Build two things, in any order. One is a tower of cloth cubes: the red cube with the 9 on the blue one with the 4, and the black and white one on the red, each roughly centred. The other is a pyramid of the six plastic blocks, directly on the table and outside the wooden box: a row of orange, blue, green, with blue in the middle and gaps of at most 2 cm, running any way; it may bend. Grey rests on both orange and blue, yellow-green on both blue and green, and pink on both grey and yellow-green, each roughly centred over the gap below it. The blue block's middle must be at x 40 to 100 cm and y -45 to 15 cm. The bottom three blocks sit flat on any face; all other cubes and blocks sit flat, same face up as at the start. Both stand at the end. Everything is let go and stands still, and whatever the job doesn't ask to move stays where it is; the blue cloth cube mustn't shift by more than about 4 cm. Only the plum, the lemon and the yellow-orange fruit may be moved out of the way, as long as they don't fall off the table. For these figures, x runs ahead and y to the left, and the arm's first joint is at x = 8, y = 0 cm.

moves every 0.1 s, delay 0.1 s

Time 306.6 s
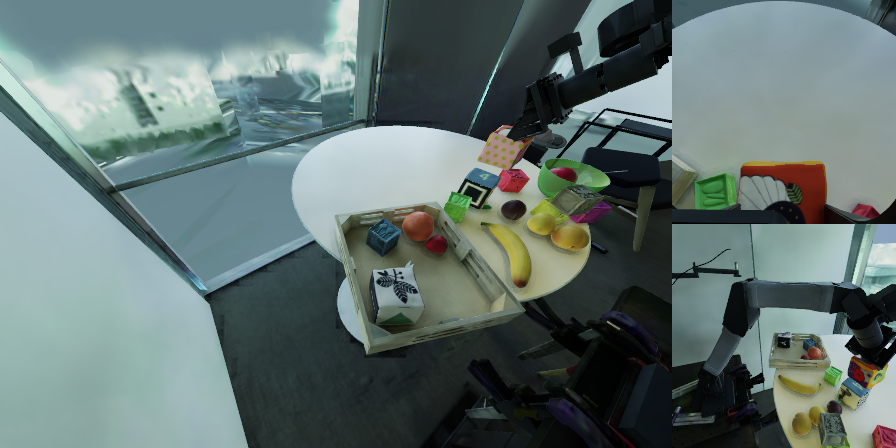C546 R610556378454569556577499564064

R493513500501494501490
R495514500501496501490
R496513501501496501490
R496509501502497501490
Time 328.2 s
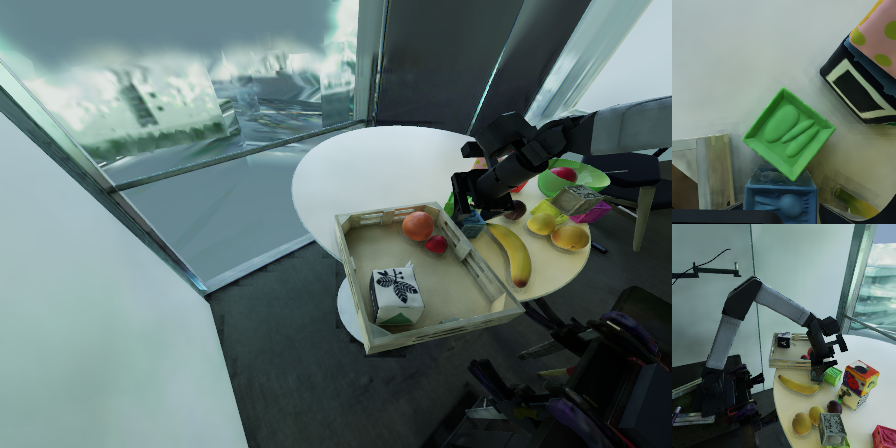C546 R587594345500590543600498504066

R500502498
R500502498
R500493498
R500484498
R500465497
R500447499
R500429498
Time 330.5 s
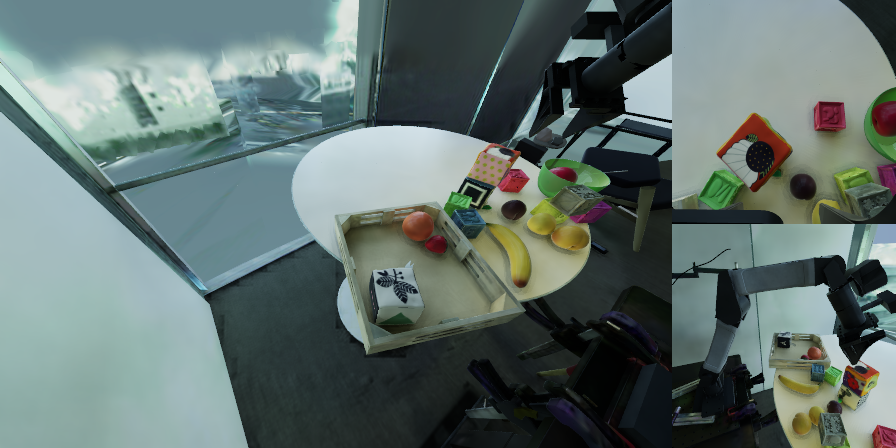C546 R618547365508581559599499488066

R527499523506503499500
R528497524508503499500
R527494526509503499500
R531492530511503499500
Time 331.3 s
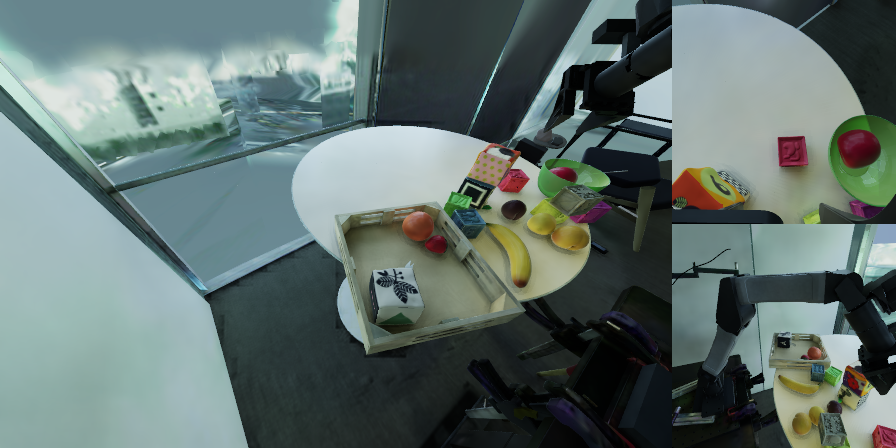C546 R638551378516573566598498479066

R518517518506502500500
R512520515505501500500
R505526512505500500500
R501535509503499500500
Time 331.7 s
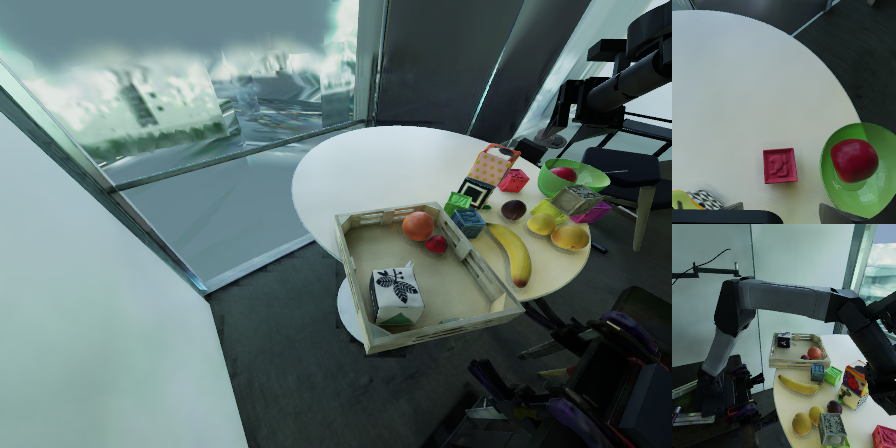C546 R643560381518572567597498476066

R501527507
R501516509505500500500
R501511511506500500500
R501514507504500500500
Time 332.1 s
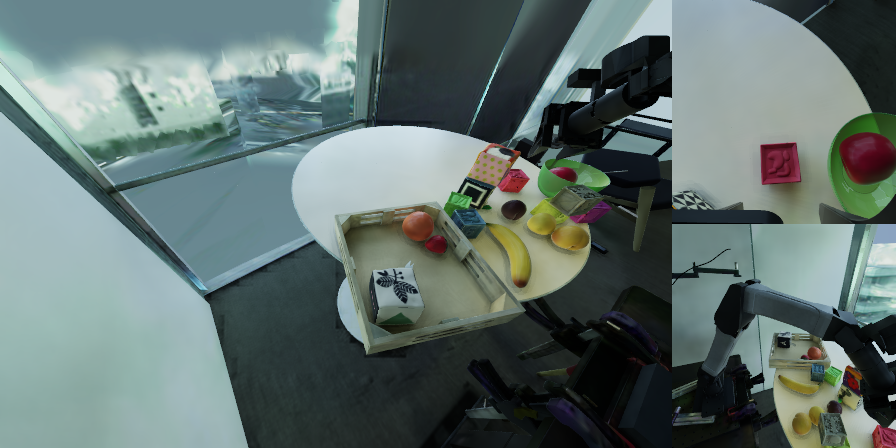C546 R643570382517572567597498477066

R501514504
R501512504
R501510504
R501510503
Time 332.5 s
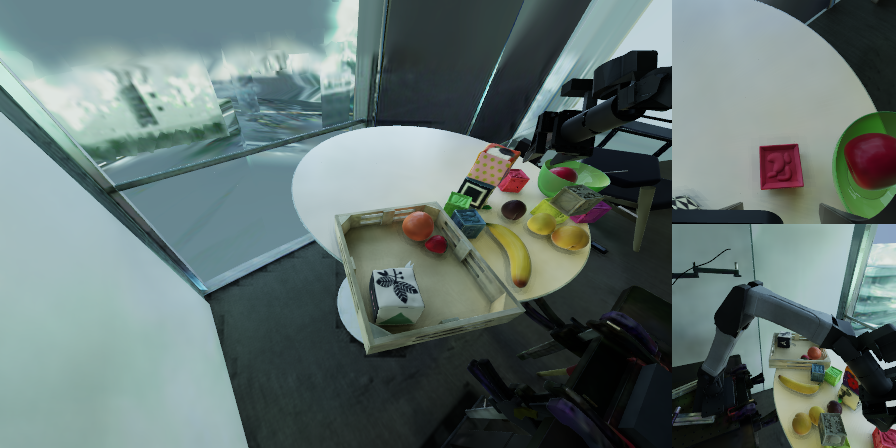C546 R643574383517571568597499477066

R501511502
R501512501
R501512501
R501510501
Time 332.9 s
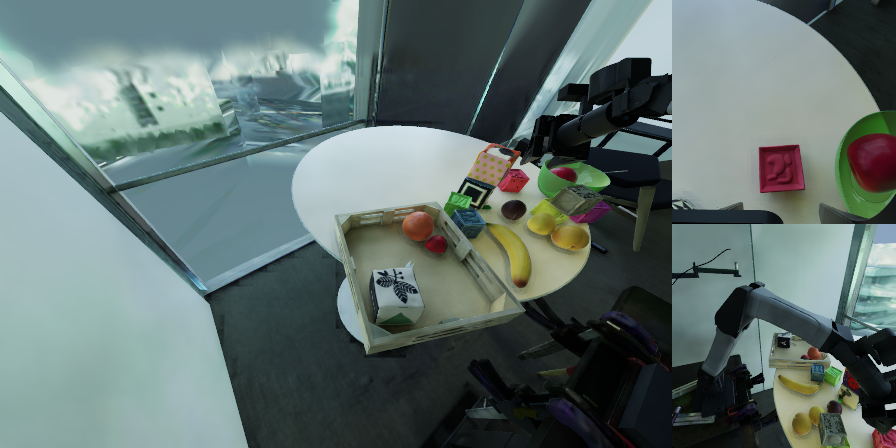C546 R643577383517571569597499477066

R501507500
R501505500
R501504500
R501503499
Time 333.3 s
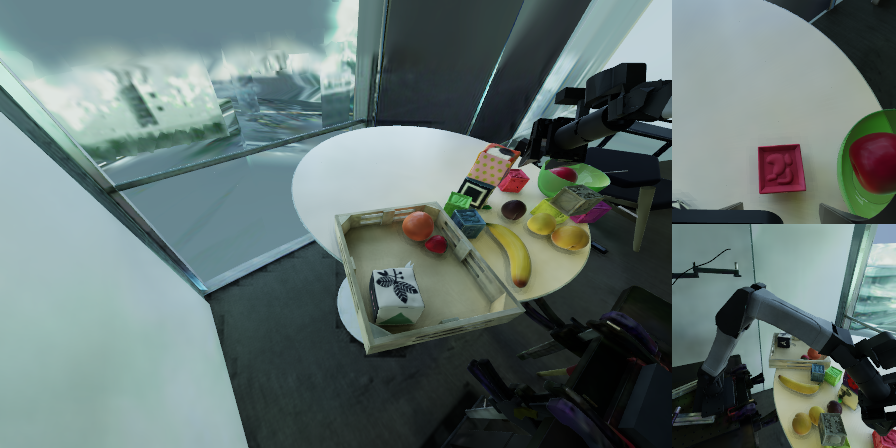C546 R643578383517570569597499477066

R501503499
R501503499
hold
hold
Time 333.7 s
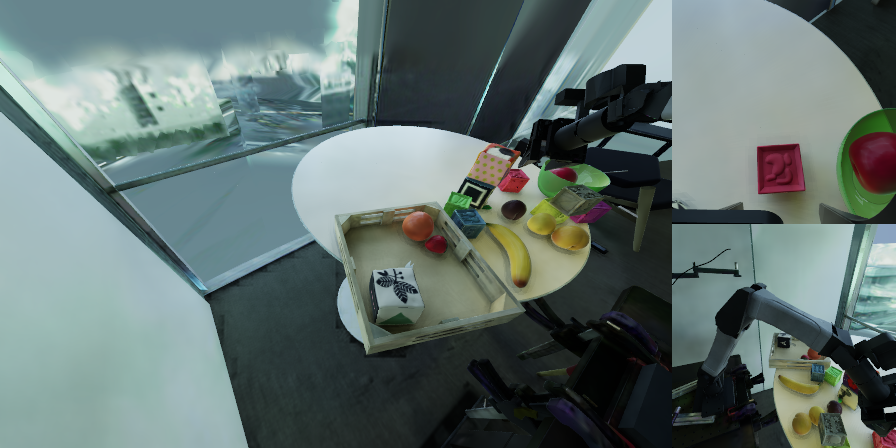C546 R643578383517571569597499477066

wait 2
R500505503498499500500
R500509506496497501500
R501511509495495501500
R501509510495494501500
R501506509495494500500
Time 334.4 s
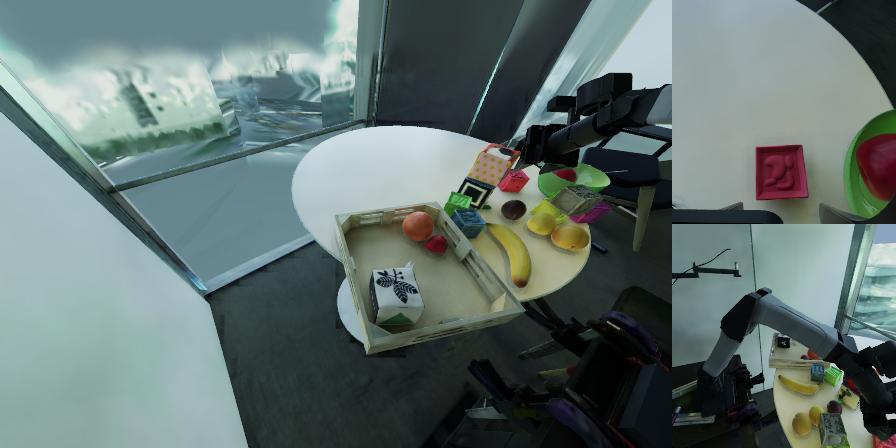C546 R644584386514574566598499480066

R500504509496494500500
R499507509497496500500
R499509507497497501500
R500506504498498501500
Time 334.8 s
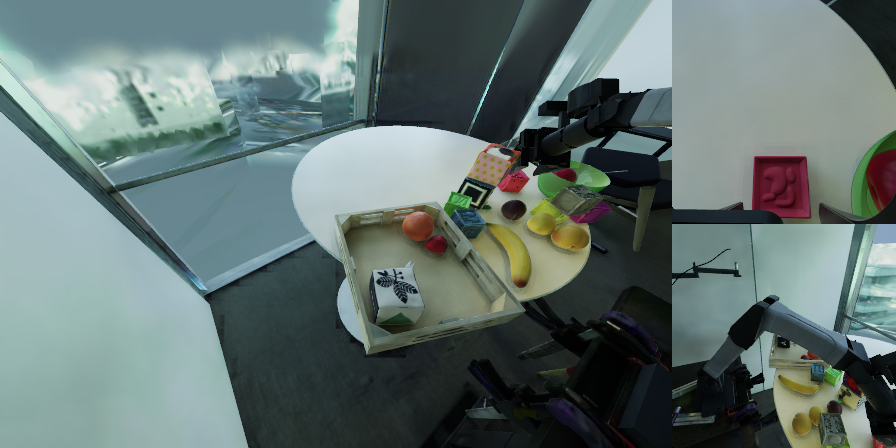C546 R644588389511576564599499485066

R500504505
R500501505
R500500507
R500499507
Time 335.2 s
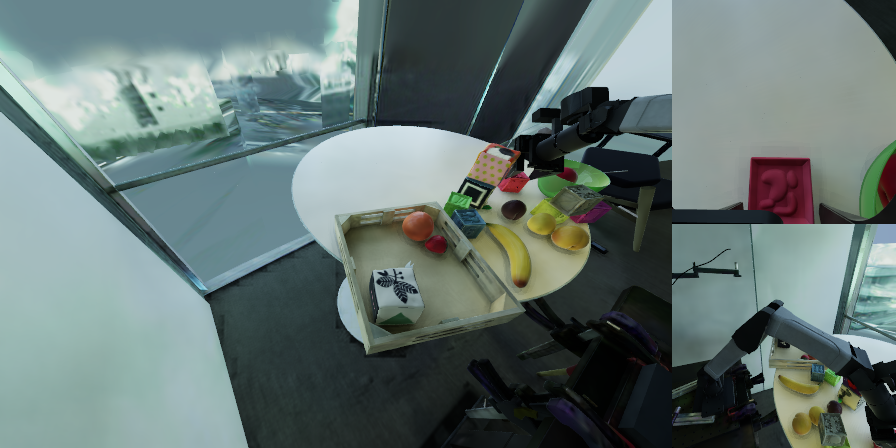C546 R644592389510577563599499485066

R500499508
R501498510
R501497511
R501495511
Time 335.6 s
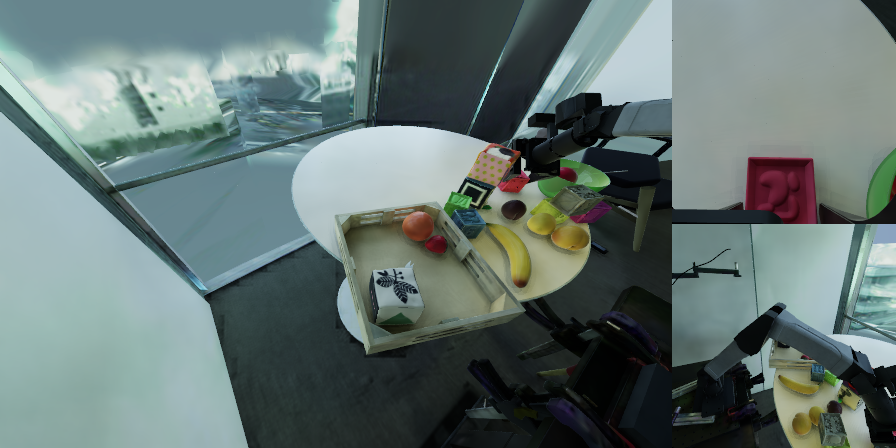C546 R644595390510578561599499486066

R501493509
R501490509503500499500
R501489508503500499500
R501489508503500499500
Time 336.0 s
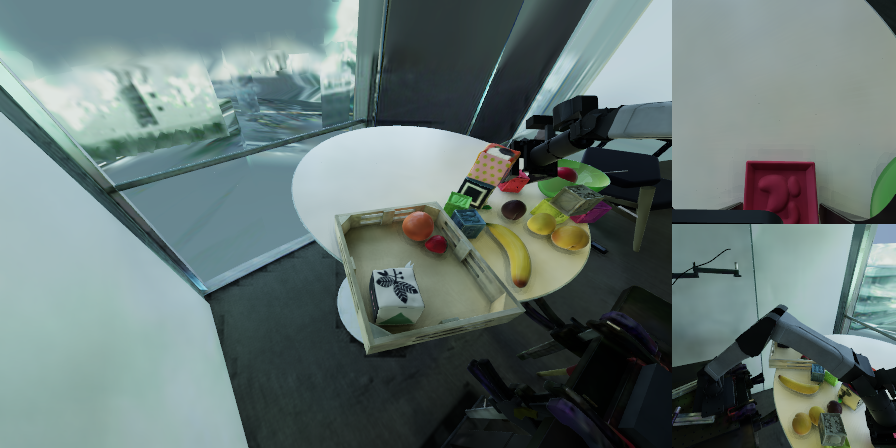C546 R644595391510578562599499486066

R500490506
R500492505
R500495503
hold
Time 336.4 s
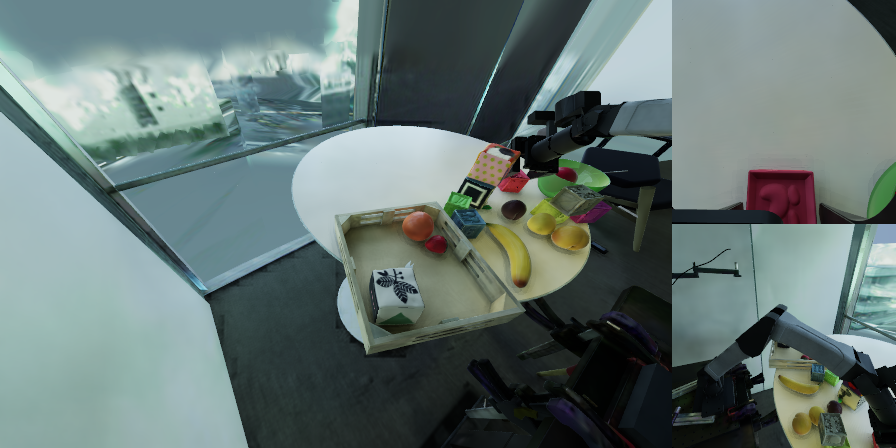C546 R645593393510576564599499486066

R499501499499500500476
R499503498499500500476
R499503498499500500488
R499503498
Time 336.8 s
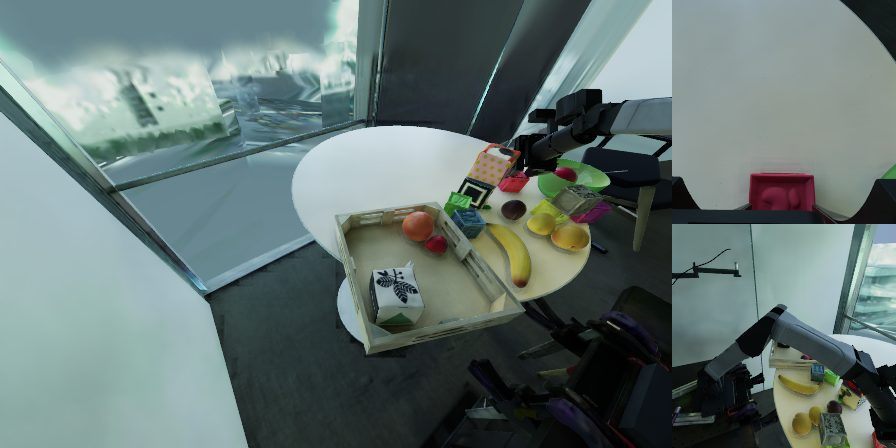C546 R645592393510576564599499486047

R499503498
R499503498
R500503498499500500506
R500503498
R500503498
R500503498
R500503498
R500503498
R500502498
R500503498
R500503498
R500502498
R500502498
R500502498
R500502498
R499502498
R500502498
R500502498
R501494497
R501486495500500500500
R503469492501500500500
R504452489503500500500
R507430486504500500490
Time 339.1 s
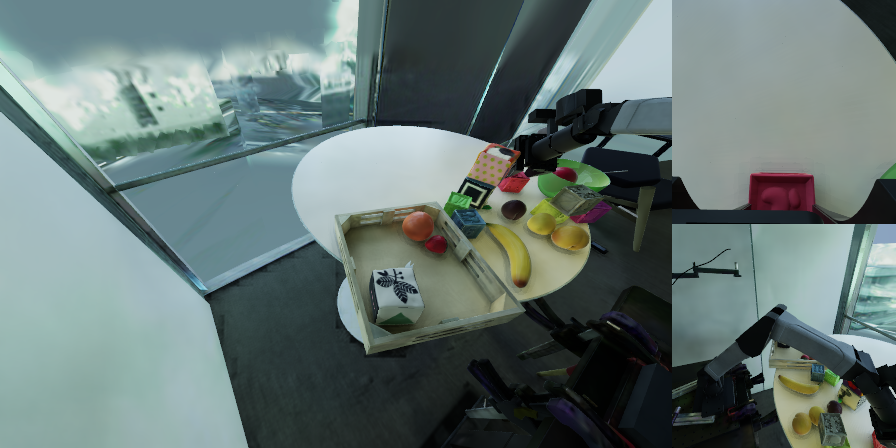C546 R644592391510578562599499486047

R509408489508500499490
R509412499512500499490
R508424506514500499490
R504423500513499499490
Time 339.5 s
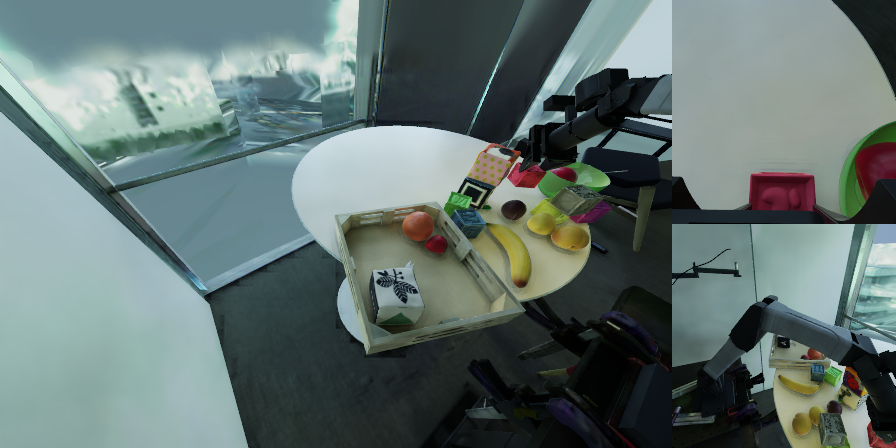C546 R646579387511578562599498485046

R502417492511499499490
R502424494511499499490
R503429500513499499490
R497435492512498500490
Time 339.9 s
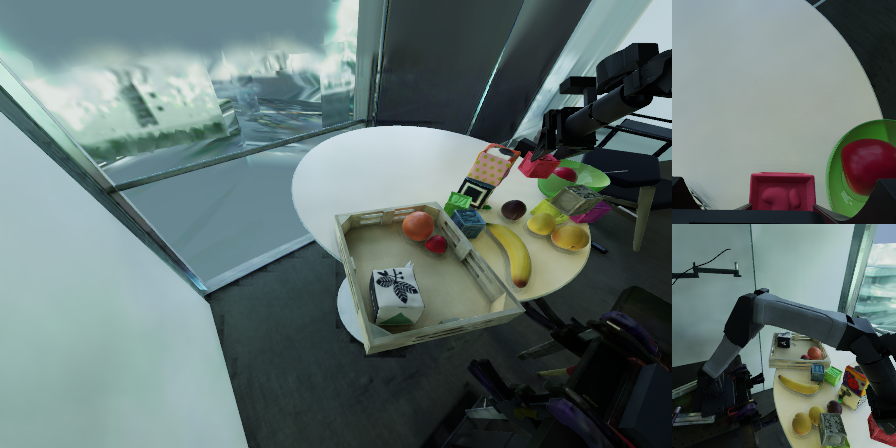C546 R646570383511578562599498486046

R491441482510497500490
R486441473509496500490
R479448467508494500490
R475455468508494500490
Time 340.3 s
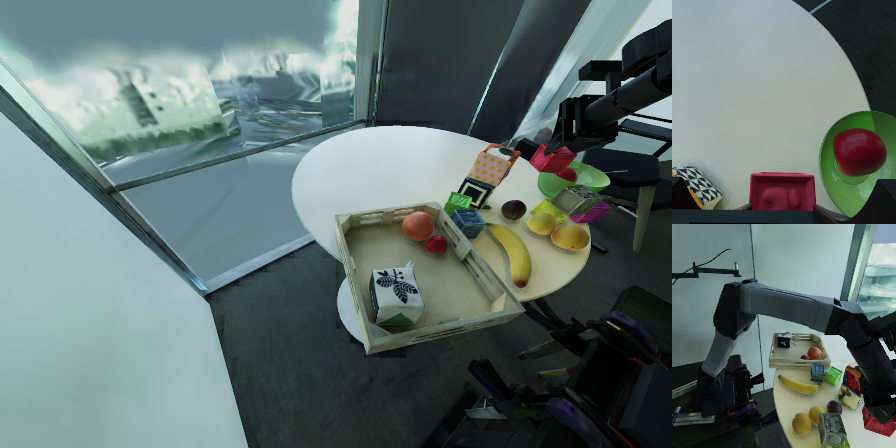C546 R645562375510578562599498486046

R470465467507493501490
R476470481507494501490
R478472483508495501490
R477473482509495501490
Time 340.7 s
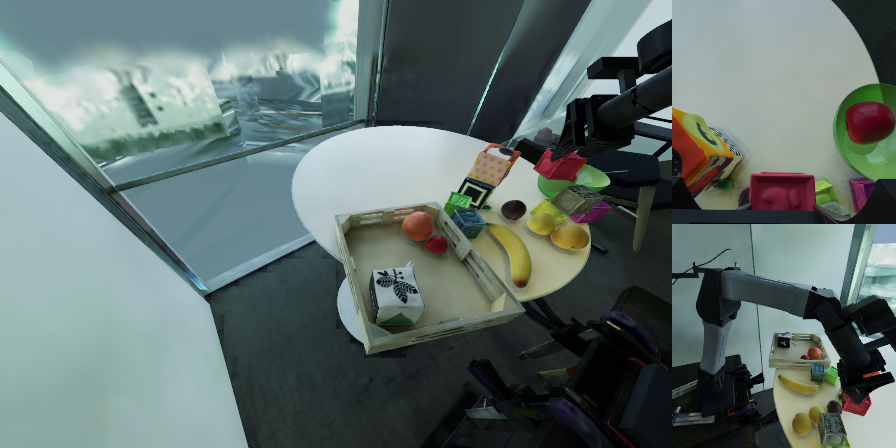C546 R637562364507580559600498492046

R473475474508495501490
R477469485510496501490
R476467489512496501490
R475471487512497502490
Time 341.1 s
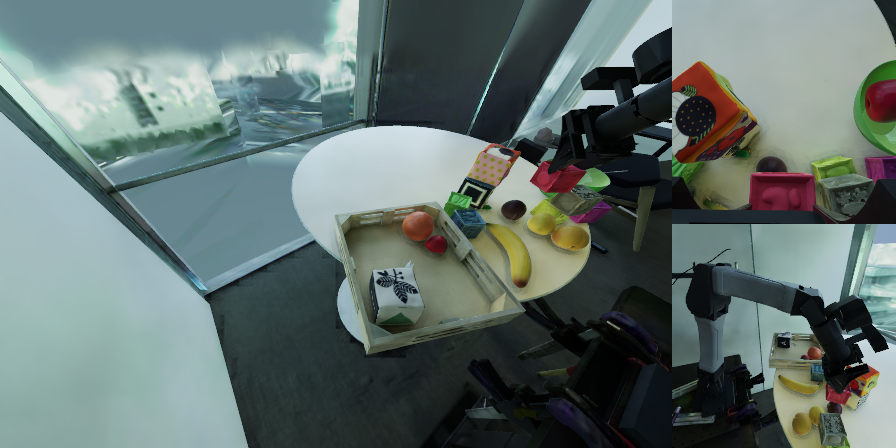C546 R629563355503582557600498499046

R471477479510497502490
R476475488510498502490
R475474492512498502490
R474475491512499502490
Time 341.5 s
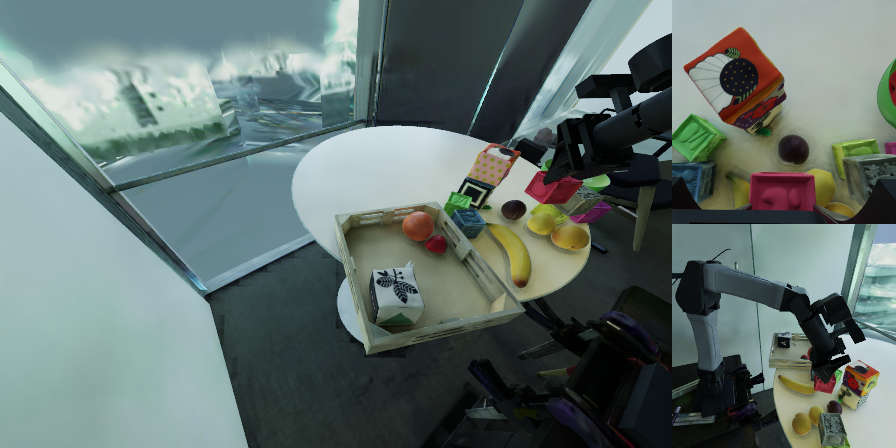C546 R621565346499583556600498504046

R470479484511499502490
R475476491511499502490
R474476493512499503490
R473478493513500503490
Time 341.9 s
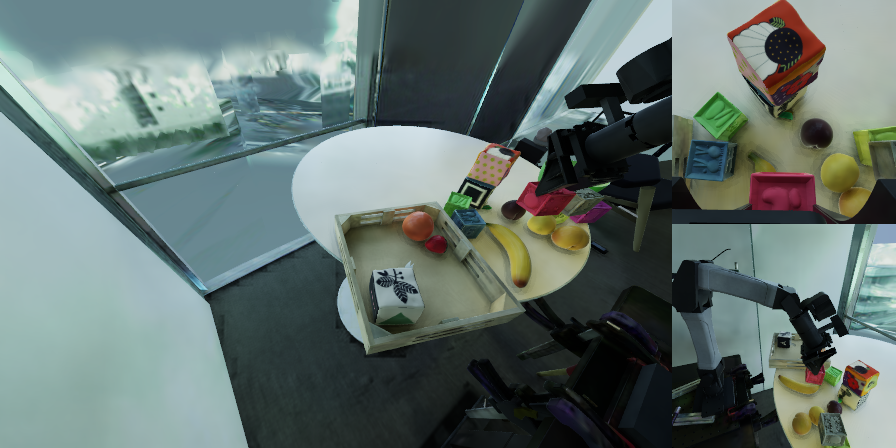C546 R613566338497583555600497509046

R469482487512500503490
R473479493512500503490
R474483496512500504490
R474488497512501505490
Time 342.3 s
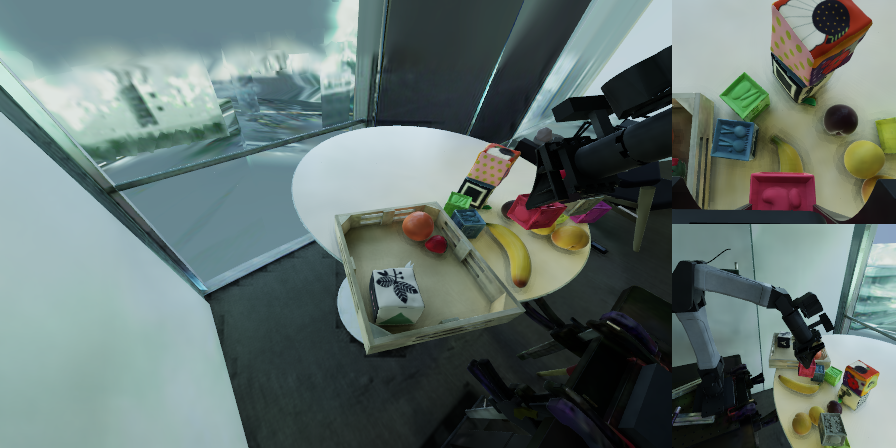C546 R604569331496583555599496512046

R471495492511501505490
R475489497511501505490
R476493503512501506490
R479498508513502507490
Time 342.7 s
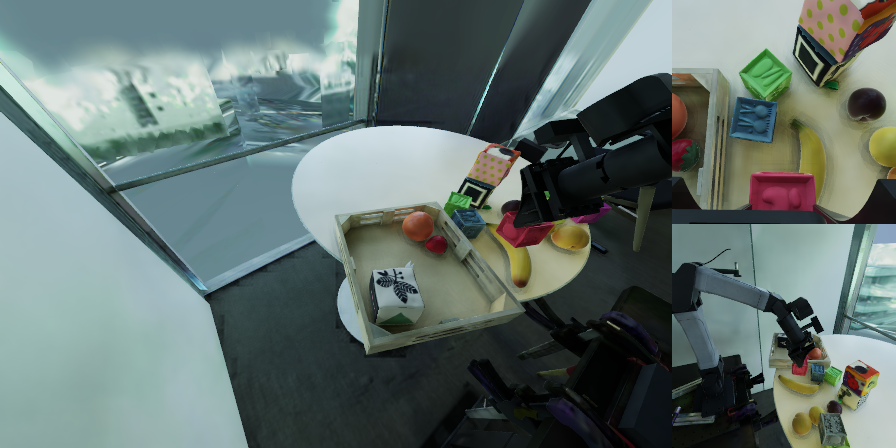C546 R598576324496584554599495515046

R479504507513502507490
R479499508512502506490
R480494513513502507490
R482491519513503508490
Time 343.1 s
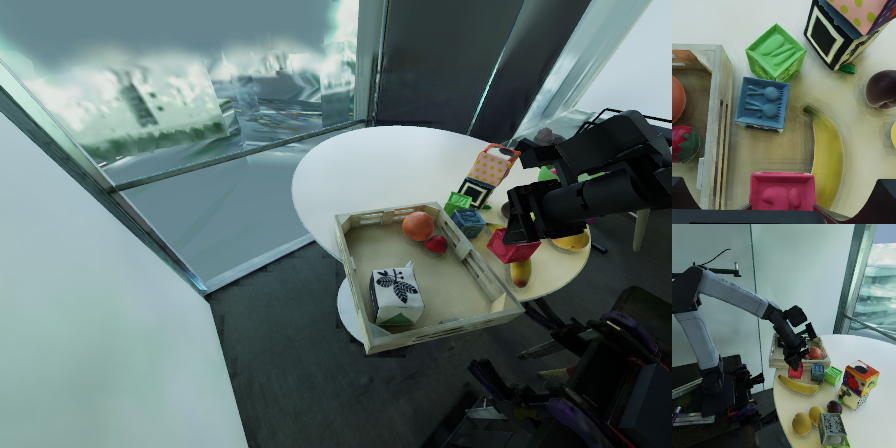C546 R595584321497583555599494515046

R485495518512503507490
R486496516510502506490
R486496515509501506490
R489495514508502505490
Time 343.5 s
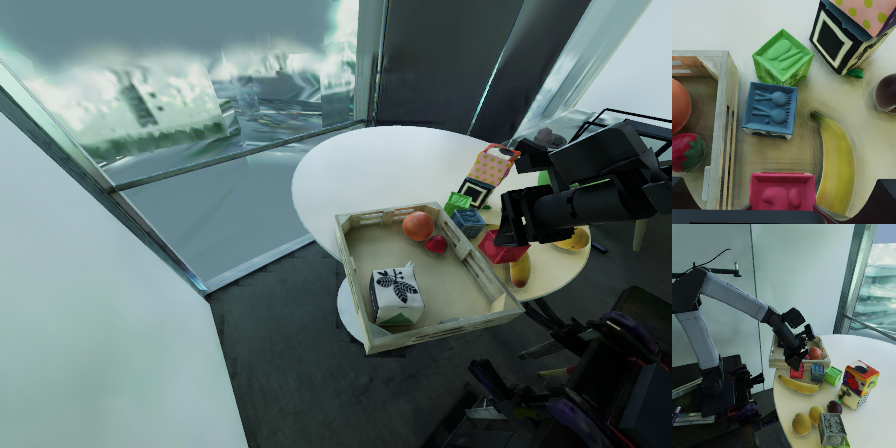C546 R593586322495581559599496514046

R492496512506502504490
R492495511506501504490
R490493512507501504490
R489492513508501505490
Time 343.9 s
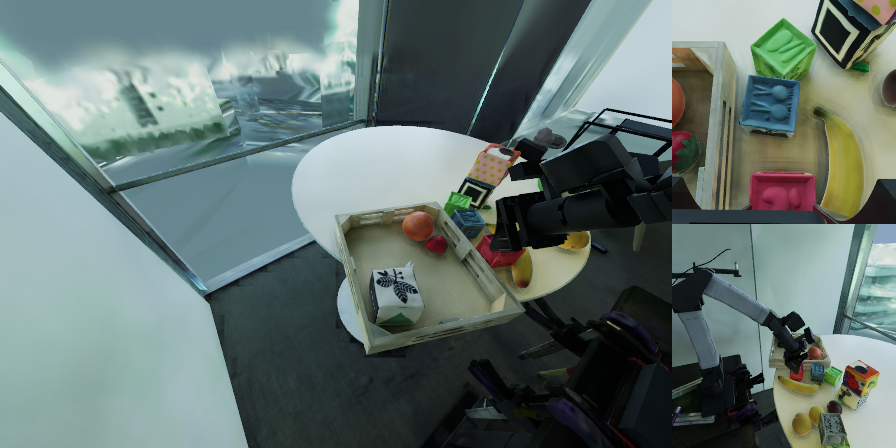C546 R593590321496581558599495513046

R488489514508501505490
R489487514508501505490
R489484515508501505490
R489483515508501505490
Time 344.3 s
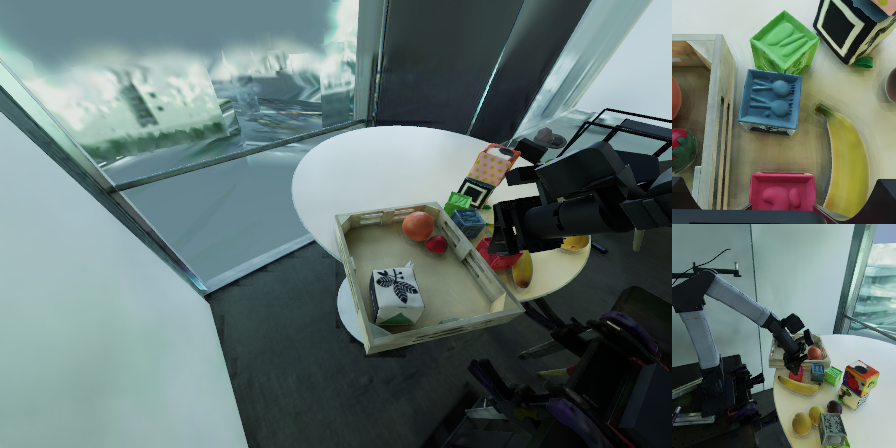C546 R593592321496581558599495513046

R489484514508501505490
R489484514508501505490
R491485513507501505490
R493486510505501504490
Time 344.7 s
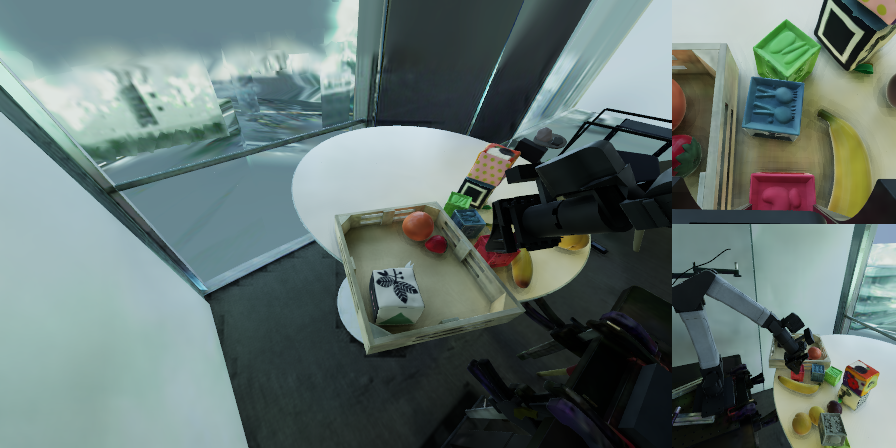C546 R591591323495579561599497513046

R495488507504500503490
R497489506503500502490
R498491504
R499493503
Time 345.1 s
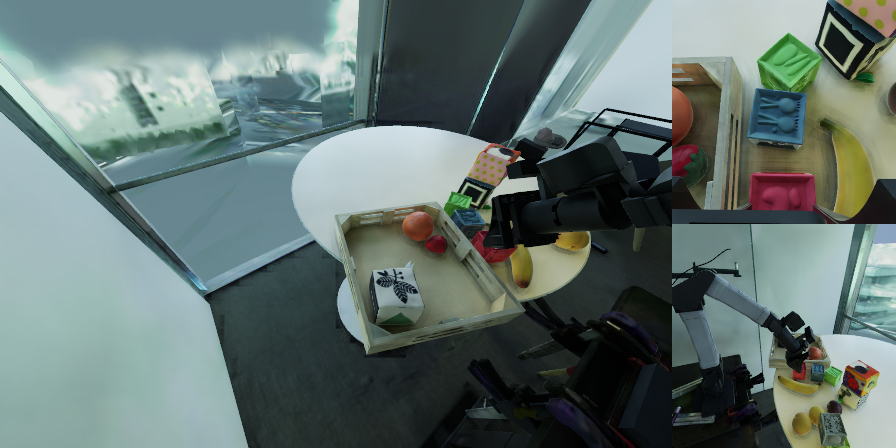C546 R590589324494578563599498512046

R500496501
hold
hold
hold
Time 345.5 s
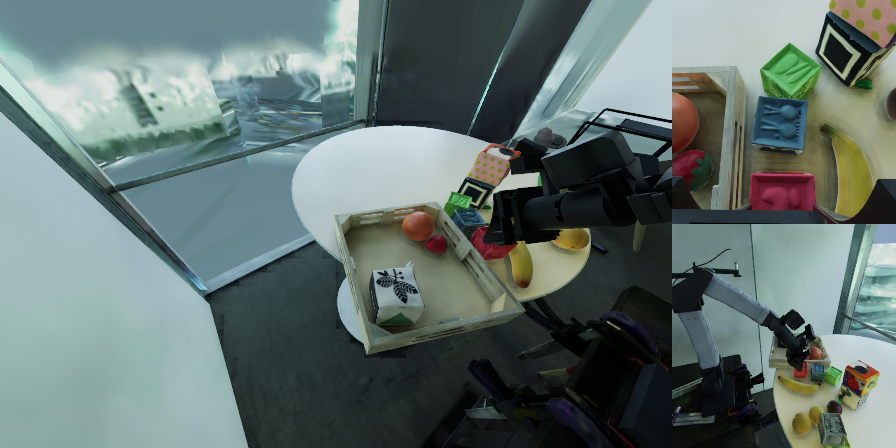C546 R590588325493577564599499512046

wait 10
R499504503500499500507
R497506507
R496509509
R494513511500498500500
R494514511
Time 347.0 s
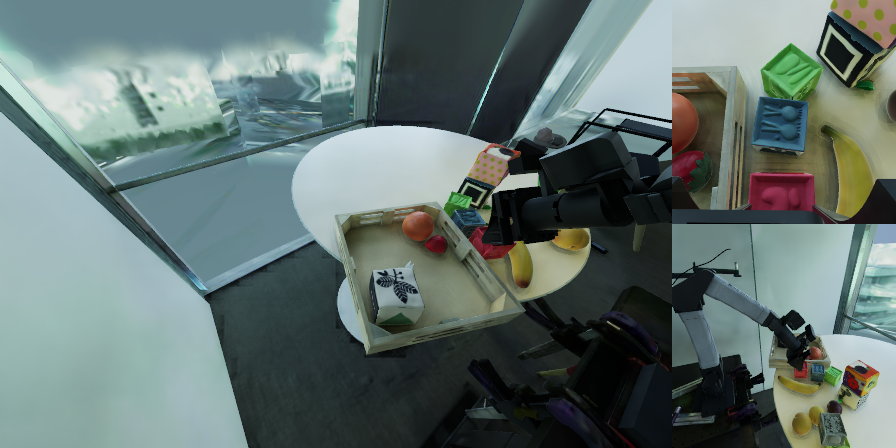C546 R590589325493577564599498513047

R495513510
R496509509
R497506507
R498506505
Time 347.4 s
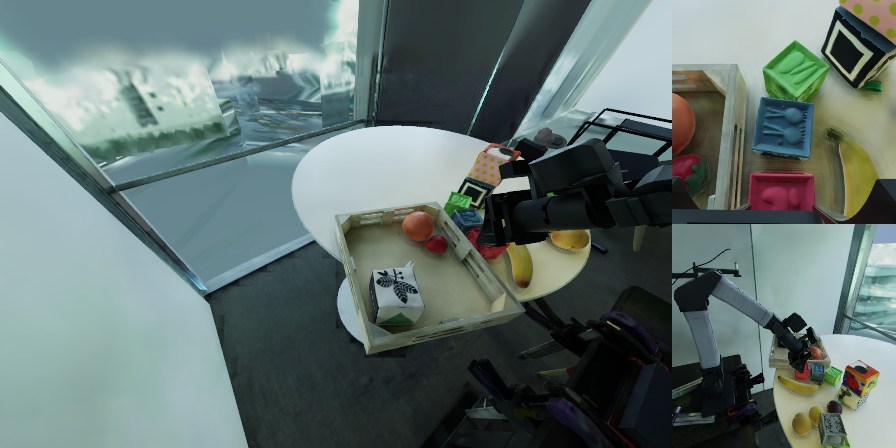C546 R589591327493577564599498514047

R498506504
R499507503
R499507503
R499506502499499500519
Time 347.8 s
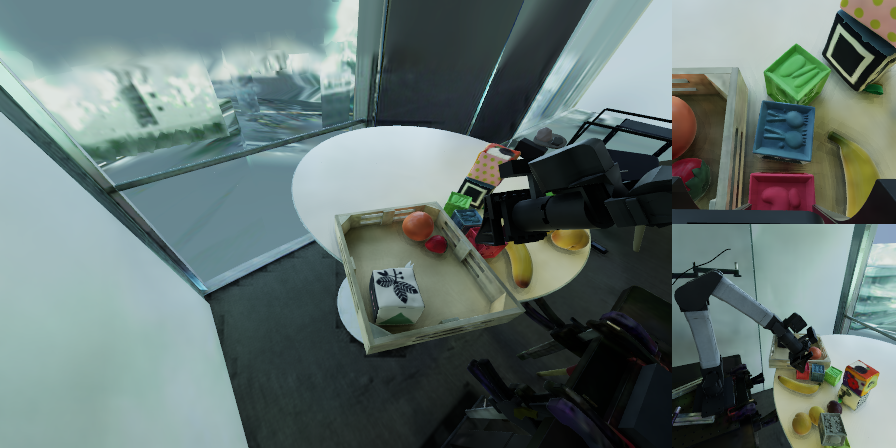C546 R589592328492576564599499514047

R499503502499500500519
R499501501500500500513
hold
hold
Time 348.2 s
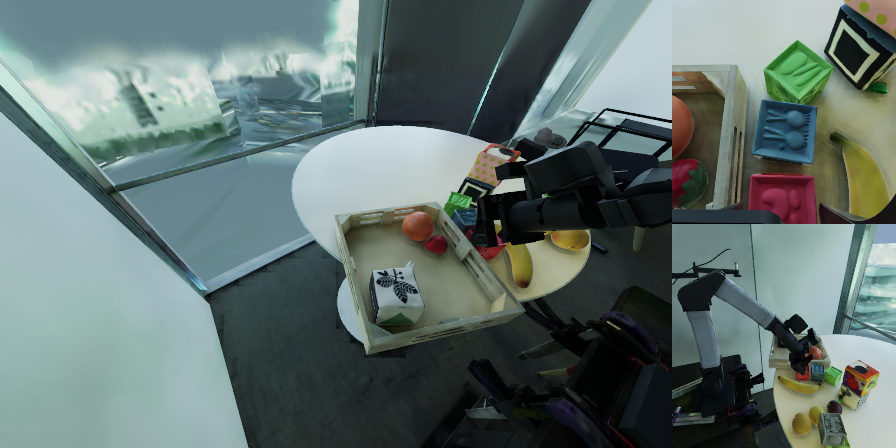C546 R588593328492577564599499514066

hold
hold
R500492500
R500484500
R502468499
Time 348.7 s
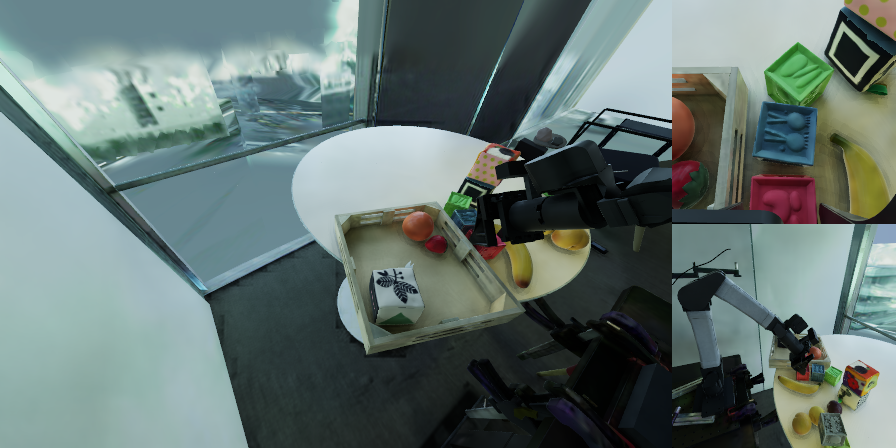C546 R588591329492576564599499514066

R505456497
R518444497498500499508
R530439499497500499508
R542454499495500498500
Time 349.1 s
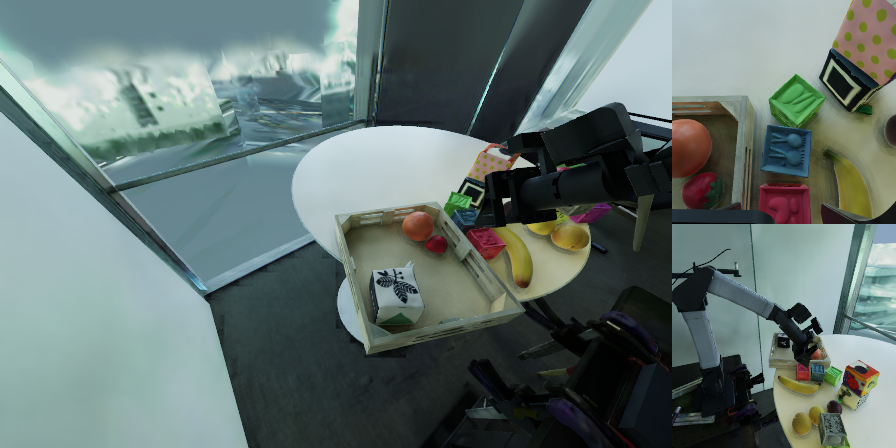C546 R590575333491575566599501513075

R546473496492498497500
R546488492490497496500
R543496493489495496500
R541495496491495497500
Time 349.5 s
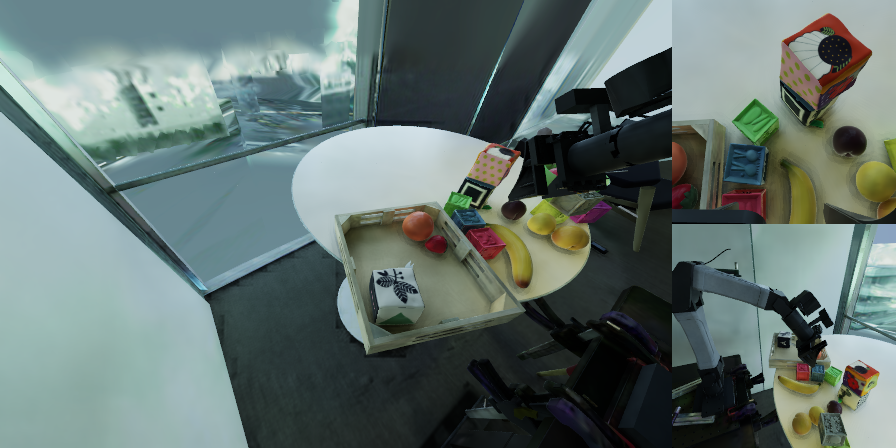C546 R606567336495577563600499509074

R540494500493495498500
R526499497494495498500
R525502498493495498500
R528502499492495499500
